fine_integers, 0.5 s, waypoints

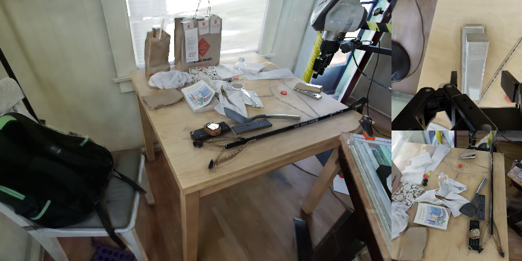R 651 144 111, 0 0 -100, -82 58 0, 58. Camera -466 484 571, 75 18 -63, 25 -97 2
65050,14427,11080,14415,-27880,-16,5781

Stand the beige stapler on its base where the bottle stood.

65571,15700,1616,14304,-27926,40,5848
